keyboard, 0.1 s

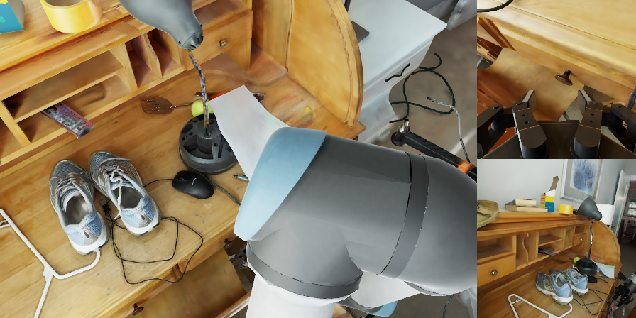R 4 937 362, -50 86 11, 41 13 90, 54. Camera 1015, 0 83 56, 100 0 0

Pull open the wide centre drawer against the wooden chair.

> a4 f6 w1
